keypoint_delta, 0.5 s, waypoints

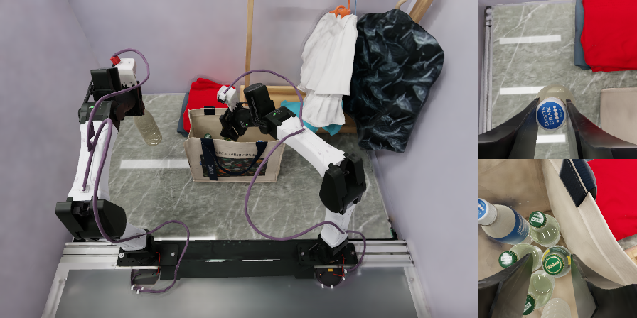R -36 737 558, -78 53 34, 41 2 91, 47. L -319 650 582, 0 58 82, 100 1 -1, 30. Camera 961, 1 86 51, 100 -1 0

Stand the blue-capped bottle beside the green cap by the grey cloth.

R497499500501497504496496496 L494572527457508495517509492
